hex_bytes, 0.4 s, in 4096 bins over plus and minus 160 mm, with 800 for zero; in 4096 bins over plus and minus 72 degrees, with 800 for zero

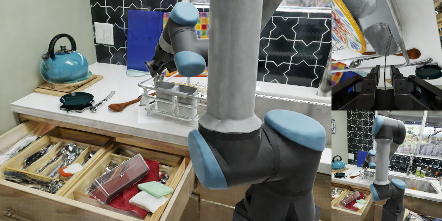R -31 329 1007, -29 75 59, -80 14 -58, 20. Camera 749, 0 43 90, 100 0 0

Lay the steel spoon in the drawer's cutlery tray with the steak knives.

8008007FC7FB8037FFFF0
